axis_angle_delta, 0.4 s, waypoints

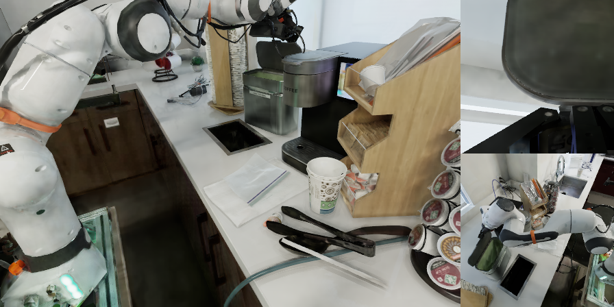R 858 308 320, 63 20 -75, -30 95 1, 0. Camera 194 -549 479, 34 80 -49, 90 -43 -8

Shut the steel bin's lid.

position: -4.0 -0.7 -1.4; rotation: -0.40 0.91 -0.07 4.4; gripper: 0.0
